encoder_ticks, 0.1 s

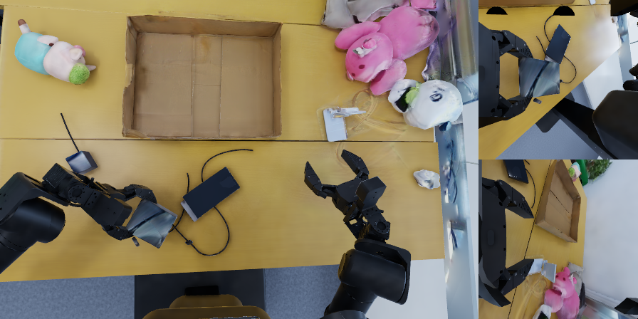R joints 27 -11 -34 -155 -6 68 44, 376 -331 131, 77 25 -58, 29 -96 -3, 108. L joints 0 66 -19 -132 3 13 -83, 210 157 71, -30 -49 -81, -85 52 0, 88. Camera 295 8 912, 8 -13 -99, -1 -99 13
2360,1926,1660,290,1976,2824,2544,108,2050,2796,1835,549,2087,2192,1105,88

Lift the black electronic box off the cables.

2360,1926,1660,290,1976,2824,2544,108,2034,2793,1855,610,2106,2172,1098,47
